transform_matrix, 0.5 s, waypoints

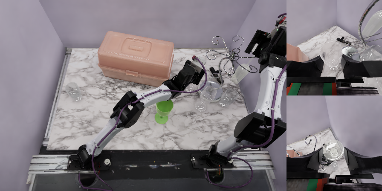R 422 -493 353, 83 -39 -39, -43 -90 -1, 74. L 443 -257 163, 75 -64 -15, -65 -76 0, 55. Camera -164 56 955, 50 -2 -87, -2 -100 2
right matrix: 0.346 -0.431 0.833 0.422 -0.177 -0.902 -0.393 -0.493 0.921 -0.011 -0.389 0.353; gripper: 0.074
left matrix: 0.115 -0.651 0.750 0.443 -0.104 -0.759 -0.643 -0.257 0.988 -0.004 -0.155 0.163; gripper: 0.055

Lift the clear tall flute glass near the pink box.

right matrix: 0.346 -0.431 0.833 0.422 -0.177 -0.902 -0.394 -0.493 0.921 -0.011 -0.388 0.353; gripper: 0.085
left matrix: 0.132 -0.655 0.744 0.443 -0.079 -0.755 -0.651 -0.239 0.988 0.027 -0.151 0.198; gripper: 0.014
